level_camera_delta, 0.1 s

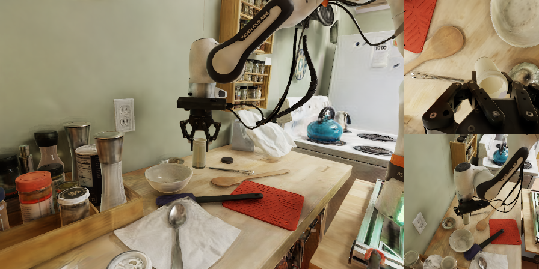R 0 218 707, 0 100 0, -99 0 15, 48. Camera 317, 1 23 97, 100 -4 0

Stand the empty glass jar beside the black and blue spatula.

R501501500500500500460
